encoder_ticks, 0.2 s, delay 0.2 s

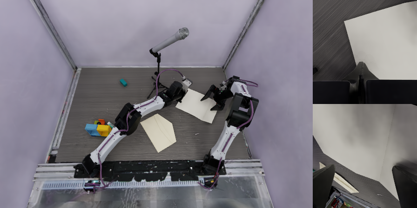R joints -23 123 93 -57 -29 11, 391 -369 44, 24 44 -87, -48 -73 -50, 91. L joints -49 152 128 -5 -1 0, 461 -216 44, 58 -65 -49, -75 -66 0, 0. Camera -145 -3 951, 51 -3 -86, -2 -100 2
1787,3449,3107,1404,1714,2174,91,1492,3778,3500,1996,2042,2050,0

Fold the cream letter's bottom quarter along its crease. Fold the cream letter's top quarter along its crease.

1787,3456,3086,1433,1716,2161,91,1492,3802,3478,1978,2041,2050,0
